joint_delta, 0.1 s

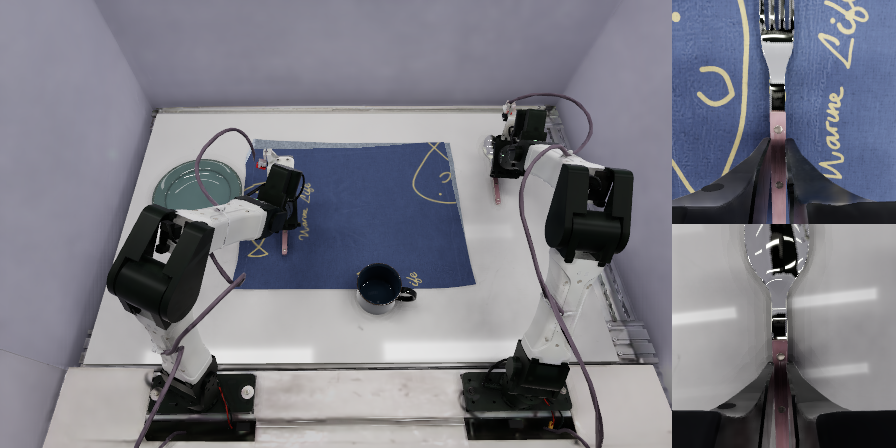R joints -8 127 90 -14 -2 -2, 531 -373 19, 62 -5 -78, -8 -100 0, 12. L joints -25 103 56 -5 -17 -20, 387 166 28, 63 2 -78, 3 -100 0, 11. Camera -110 45 858, 50 0 -87, -1 -100 0

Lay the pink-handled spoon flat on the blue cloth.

R500477533443501500488 L504505489514508516489
